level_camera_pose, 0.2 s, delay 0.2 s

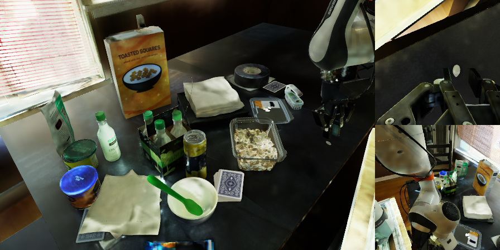R 412 494 581, 8 96 -26, -95 -1 -31, 30. Camera 533, -3 60 80, 100 5 0
R603623395508596474405499469030

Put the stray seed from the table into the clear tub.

R603624395509595472405499469030
